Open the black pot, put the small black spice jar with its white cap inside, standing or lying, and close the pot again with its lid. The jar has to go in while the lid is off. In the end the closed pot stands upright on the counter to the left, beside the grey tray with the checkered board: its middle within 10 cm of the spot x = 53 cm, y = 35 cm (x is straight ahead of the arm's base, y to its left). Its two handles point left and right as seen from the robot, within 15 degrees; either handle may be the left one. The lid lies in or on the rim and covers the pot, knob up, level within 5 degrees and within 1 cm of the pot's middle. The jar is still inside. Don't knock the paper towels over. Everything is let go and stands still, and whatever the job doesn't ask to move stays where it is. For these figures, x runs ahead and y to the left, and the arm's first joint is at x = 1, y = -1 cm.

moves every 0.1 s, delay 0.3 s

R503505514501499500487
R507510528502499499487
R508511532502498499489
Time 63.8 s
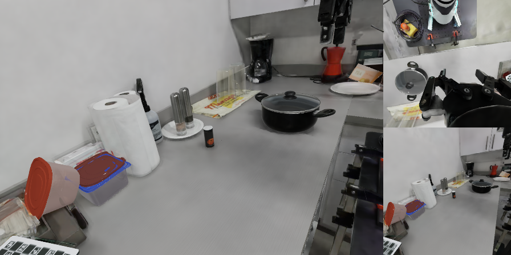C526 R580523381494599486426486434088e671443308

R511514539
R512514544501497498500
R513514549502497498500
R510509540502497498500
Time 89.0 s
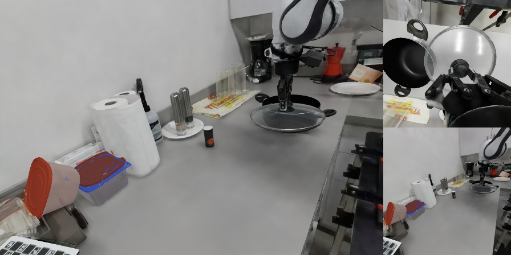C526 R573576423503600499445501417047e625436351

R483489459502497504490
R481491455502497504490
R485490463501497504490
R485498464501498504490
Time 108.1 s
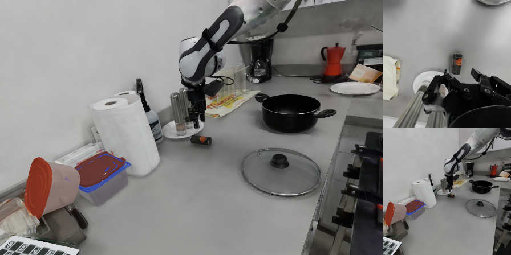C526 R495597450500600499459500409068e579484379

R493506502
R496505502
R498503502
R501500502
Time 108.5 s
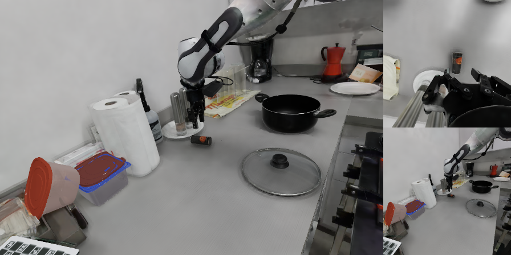C526 R494597450500600500458500409068e578485379

R502498502
R503498501
R503498501
R503499500
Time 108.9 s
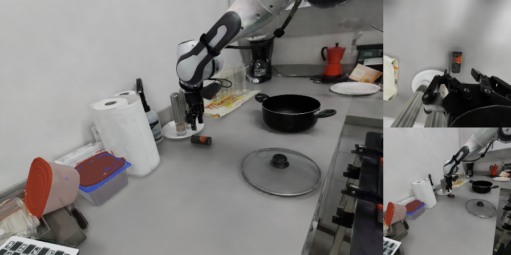C526 R492599450500600500458500409068e577487380

R502499499
R502499499
R501499499
R502499499
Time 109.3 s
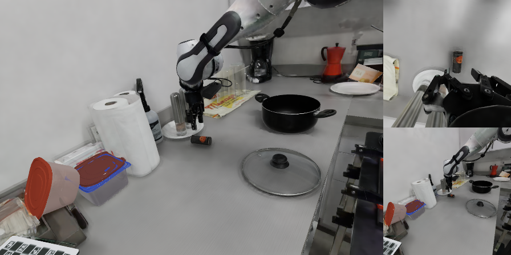C526 R493598451500600501458501409068e577487380

R502499499
R502499499
R502499499
R502499499
R502499499
R502499499
R501499499
hold
R502514498
R503526498
R503532498
R499535501
R496534503502499503500
R494531505502499503500
R493527505501499503500
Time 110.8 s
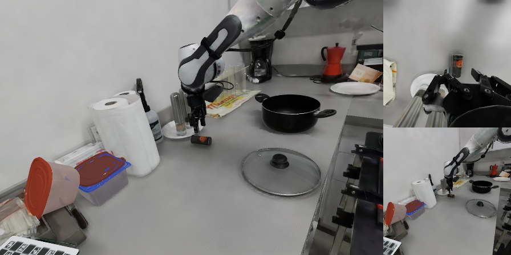C526 R495603449502600499458500409068e577488380

R492523505
R491520506501499503500
R490518507501499503500
R490517507501499503500
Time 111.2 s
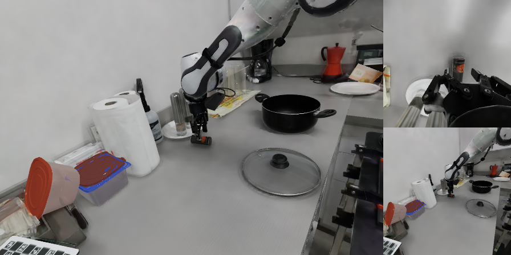C526 R496610448502600500458501409068e576491380

R489517508501499503500
R488517508501499503500
R488514509501499504500
R488512509502499504500
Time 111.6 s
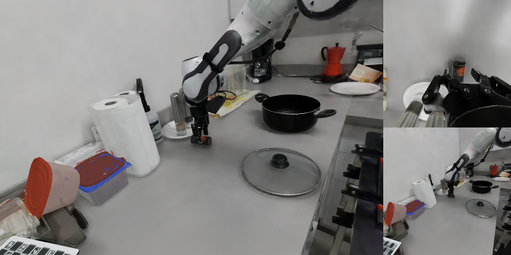C526 R497613448503600499458501409068e576493380

R488510508501500504500
R489509508501500503500
R489508508501500503500
R489508508501500503500
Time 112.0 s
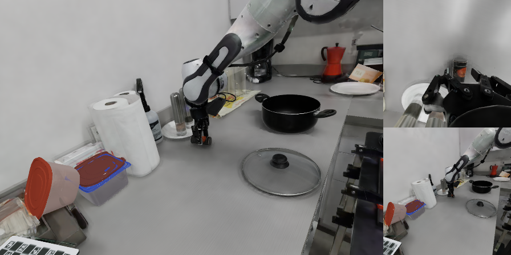C526 R497615448502600500458501409068e576494381

R490508507501500503500
R492506505
R495503503
R497499502
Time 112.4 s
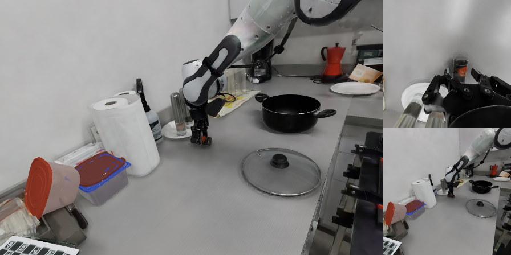C526 R496616449502600501458501409068e575495381

R498497500
R500497499
R501498498
R502499497
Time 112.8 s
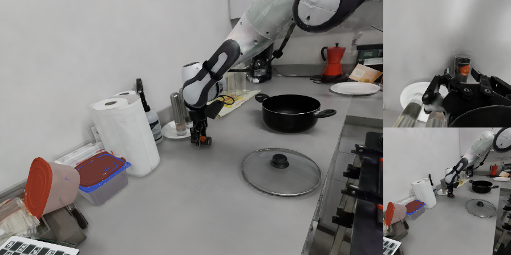C526 R494618451500600502458501409068e575498381

R502499497
R502499497
R502499498
R503499498
R503499498
R503499498
R503499498
R502499498
R502498498
R502498499
R501498499
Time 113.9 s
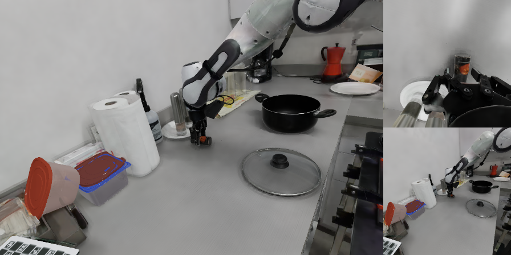C526 R494618450499600501458501409068e575498382

R501498499500500500460
R501498499500500500460
R501498499500500500460
R500499500500500500460
R500500500500500500460
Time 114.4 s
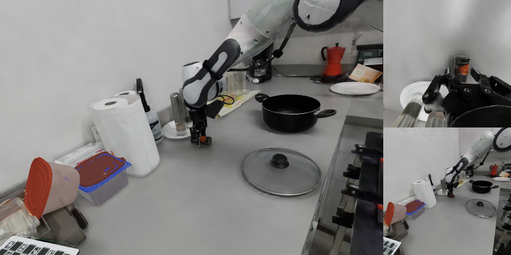C526 R494618450500600501458501409062e575498382

R500501500500500500460
R499501500500500500460
R499501500500500500460
hold
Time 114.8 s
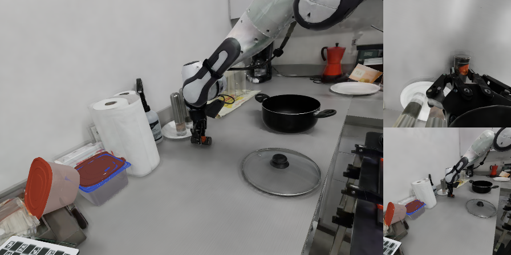C526 R494617450500600501458501409040e576497381

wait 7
R499484500
R500467500
R503444501
R508426501
R523419502
R537420503
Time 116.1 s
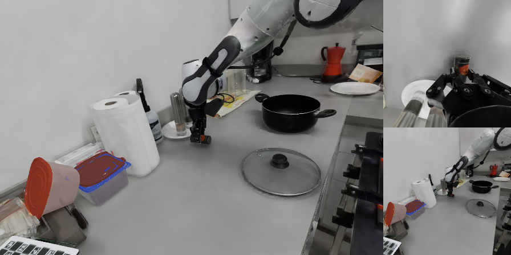C526 R493614450499600501458501409040e576495381

R549439503
R555457503
R557471503
R545483501
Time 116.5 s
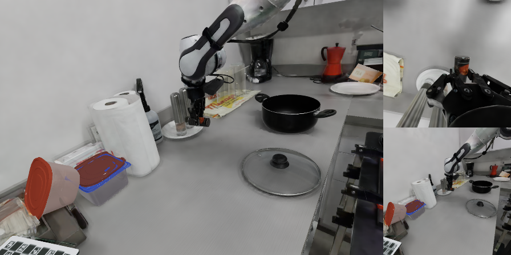C526 R496592453499600502458501409040e580482379

R543489502
R542492504
R546493506
R538493506
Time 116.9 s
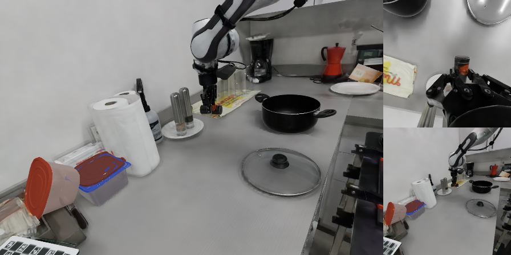C526 R511583455501600500458500409040e588469378

R539493507
R541493507
R545494508
R537494507
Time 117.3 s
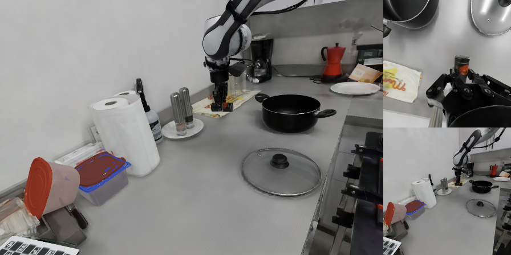C526 R523583457501600499458500409040e593464378

R538493507
R539493508
R543493509
R535493508
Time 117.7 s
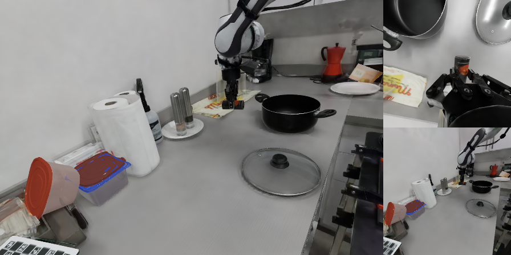C526 R535583459501600499458500409040e598460378

R537493508502500502490
R538493508502499502490
R543493509502499502490
R535493509503500502490
